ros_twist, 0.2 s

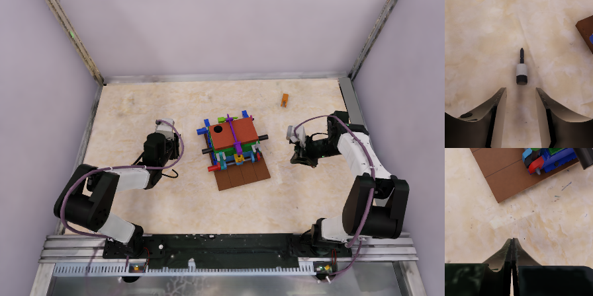R 261 -232 115, 17 74 -65, 97 -22 1, 0. L 373 198 57, 89 -14 -43, -15 -99 0, 33. Camera -159 -17 945, 49 3 -87, 0 -100 -3

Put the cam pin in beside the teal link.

right_twist: {linear: {x: 0.000, y: 0.000, z: 0.000}, angular: {x: 0.00, y: 0.00, z: 0.00}}
right_gripper: {position: 0.000}
left_twist: {linear: {x: 0.007, y: 0.002, z: -0.009}, angular: {x: 0.00, y: 0.00, z: 0.00}}
left_gripper: {position: 0.033}
